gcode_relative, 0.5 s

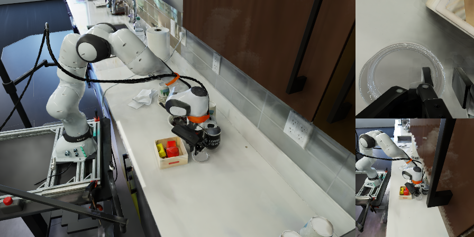R 543 -222 25, -1 -1 -100, -55 84 0, 27. Camera 260 -1049 925, 18 76 -63, 97 -23 0

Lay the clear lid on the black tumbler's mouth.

G91 G1 X0.1 Y-0.4 Z0.7 A0.0 B0.0 C0.0 S26.9
